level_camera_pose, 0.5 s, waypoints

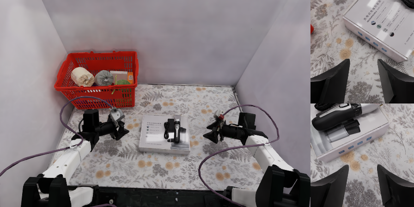R 285 731 392, -77 44 47, 53 1 85, 51. L -142 719 404, 75 41 52, 57 2 -82, 50. Camera 858, 2 79 62, 100 -2 0
R571683348423544547553501585051 L465680351575541552557502418050

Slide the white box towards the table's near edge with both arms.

R572682349423543546552500586051 L464682350575543550556499417051
